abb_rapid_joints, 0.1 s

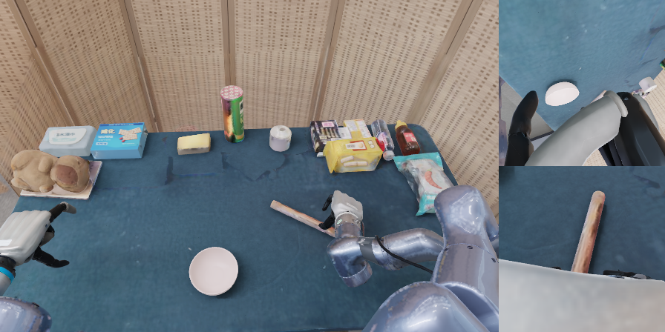R joints 45 -91 17 -98 -9 77 -25, 429 -232 53, 19 59 -78, 96 -28 2, 48, tips -27 95 116, -49 136 134, -43 84 83, -61 79 76, -73 80 61. L joints -4 -55 1 -108 89 81 6, 285 370 205, 30 -55 -78, 94 3 34, 99, tips 21 74 137, 30 162 139, 29 76 82, 46 81 73, 59 83 56. Camera -68 -23 851, 65 0 -76, -1 -100 0
T_ROB_R: MoveAbsJ [45.0,-91.5,17.0,-98.3,-8.8,77.3,-24.6], vmax, fine, tool0;
T_ROB_R: g_MoveTo 47.7;
T_ROB_R: Set_thumb [-26.7,94.6,116.4];
T_ROB_R: Set_index [-48.5,136.4,133.7];
T_ROB_R: Set_middle [-43.1,84.2,82.6];
T_ROB_R: Set_ring [-60.6,79.1,76.3];
T_ROB_R: Set_little [-72.6,80.3,60.9];
T_ROB_L: MoveAbsJ [-3.7,-55.2,0.5,-108.4,89.3,80.9,6.1], vmax, fine, tool0;
T_ROB_L: g_MoveTo 99.0;
T_ROB_L: Set_thumb [21.0,74.3,136.6];
T_ROB_L: Set_index [29.7,161.8,139.4];
T_ROB_L: Set_middle [28.6,75.8,81.8];
T_ROB_L: Set_ring [46.1,81.5,72.9];
T_ROB_L: Set_little [59.2,82.7,56.1];

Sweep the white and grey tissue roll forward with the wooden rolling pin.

T_ROB_R: MoveAbsJ [36.0,-86.0,13.1,-99.9,-22.2,68.7,-14.6], vmax, fine, tool0;
T_ROB_R: g_MoveTo 53.4;
T_ROB_R: Set_thumb [-26.2,95.3,115.6];
T_ROB_R: Set_index [-48.5,136.2,133.6];
